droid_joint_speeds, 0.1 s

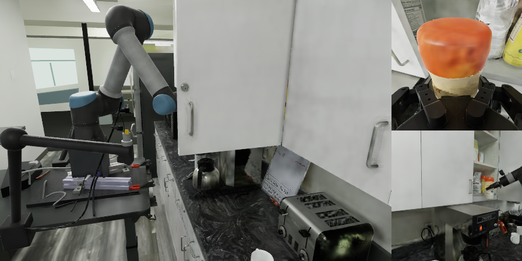R joints -213 -58 111 -187 -40 -38, 716 -76 566, 79 40 -46, 45 -89 0, 73. Camera 396 -1138 756, 11 96 -28, 99 -11 0

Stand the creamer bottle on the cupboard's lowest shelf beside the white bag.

[0.01, 0.00, -0.01, 0.01, -0.03, 0.00, 0.62]
